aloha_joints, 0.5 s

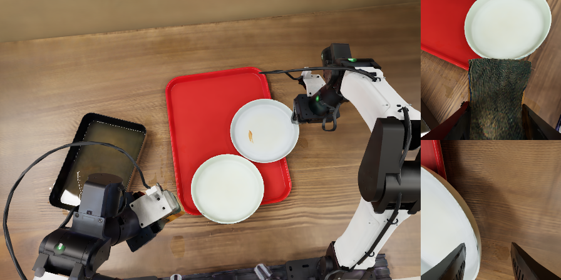R joints -7 117 83 -55 -12 -8, 381 -255 55, 3 22 -98, 4 -98 -22, 45. L joints -19 48 36 -52 23 40, 163 124 147, 26 -50 -83, -89 -46 0, 45. Camera 66 12 861, 33 -2 -94, -10 -99 -1
[-0.329, 0.840, 0.629, -0.905, 0.394, 0.701, 0.48, -0.117, 2.041, 1.446, -0.967, -0.217, -0.137, 0.48]

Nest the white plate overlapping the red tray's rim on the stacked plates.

[-0.329, 0.840, 0.629, -0.905, 0.394, 0.701, 0.44, -0.107, 2.041, 1.424, -0.966, -0.224, -0.120, 0.25]
